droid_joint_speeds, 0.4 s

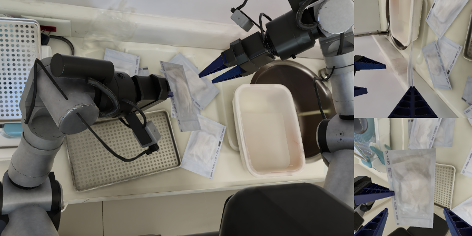R joints -85 -55 41 -65 -118 99 -63, 421 -103 246, -11 63 -76, 12 -76 -64, 76. L joints -42 22 3 -118 75 94 -154, 383 -13 215, 15 -85 -51, -9 50 -86, 1. Camera 142 222 852, 26 -35 -90, -9 -94 34

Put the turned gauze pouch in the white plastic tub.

[-0.19, 0.12, 0.40, -0.28, 0.12, -0.26, 0.26, 0.27, 0.00, 0.00, 0.00, 0.00, 0.00, 0.00, 0.00, 1.00]
